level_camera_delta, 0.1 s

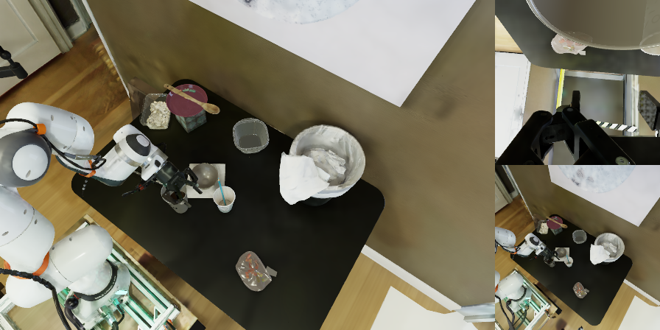R -168 1083 432, 69 52 -50, 55 7 84, 61. Camera 1291, 2 88 47, 100 -2 0

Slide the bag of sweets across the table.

R533507486504503514501
